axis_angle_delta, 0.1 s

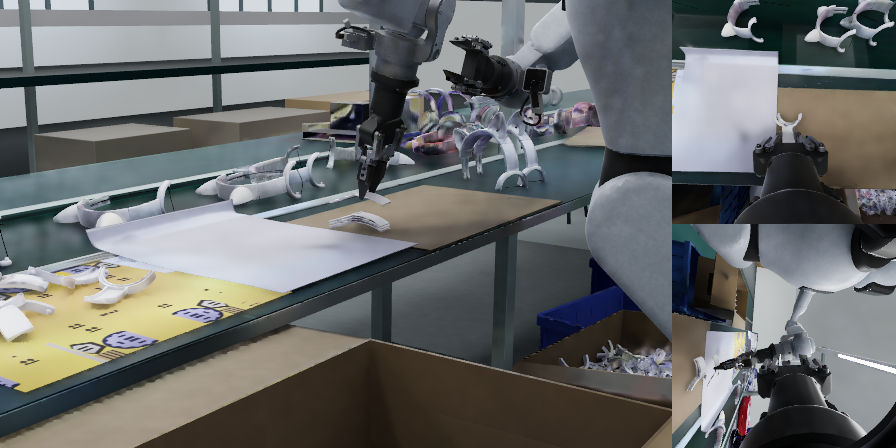R 296 -236 267, 24 95 21, -16 -17 97, 44. L 403 -138 65, 25 -12 -96, -28 -96 4, 26. Camera 38 1253 323, 28 -94 -21, -96 -29 0

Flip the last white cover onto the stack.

right gripper: 4.5
left position: 0.4 -1.2 -1.9; rotation: 1.00 -0.05 -0.06 3.2; gripper: 1.5
